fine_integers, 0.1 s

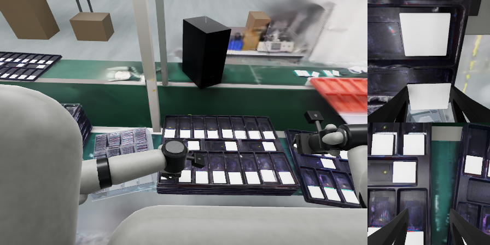R 469 -382 115, 53 0 -85, 0 -100 0, 47. L 388 96 45, 0 8 -100, -100 -1 0, 47. Base. Camera 62 56 656, 69 -1 -73, 1 -100 2
46861,-38183,11510,30199,35,8588,4708,38794,9551,4496,-21887,21653,886,4660,0,0,0

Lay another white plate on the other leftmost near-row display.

46850,-38184,11510,30198,48,8593,4804,38718,9499,4116,-21887,21653,886,4372,0,0,1
